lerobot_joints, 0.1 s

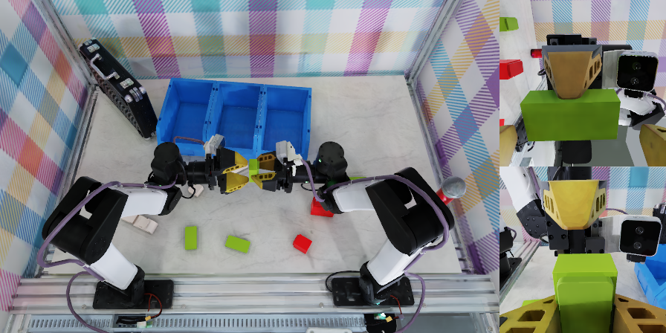R joints 26 95 31 66 -62 2, 257 -14 192, 3 100 1, 100 -3 0, 31. L joints -26 93 32 61 64 -89, 252 16 198, 1 -100 0, -1 0 100, 85. Camera -165 -12 950, 50 1 -87, -1 -100 -2
{"right_j1.pos": 26.1, "right_j2.pos": 94.9, "right_j3.pos": 31.1, "right_j4.pos": 65.6, "right_j5.pos": -62.0, "right_j6.pos": 1.7, "right_grip.pos": 32, "left_j1.pos": -25.5, "left_j2.pos": 92.6, "left_j3.pos": 31.7, "left_j4.pos": 61.4, "left_j5.pos": 63.9, "left_j6.pos": -89.4, "left_grip.pos": 89}

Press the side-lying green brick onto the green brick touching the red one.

{"right_j1.pos": 20.3, "right_j2.pos": 84.3, "right_j3.pos": 25.4, "right_j4.pos": 50.6, "right_j5.pos": -61.1, "right_j6.pos": -8.0, "right_grip.pos": 0, "left_j1.pos": -23.0, "left_j2.pos": 83.6, "left_j3.pos": 33.0, "left_j4.pos": 30.9, "left_j5.pos": 66.1, "left_j6.pos": -69.9, "left_grip.pos": 89}
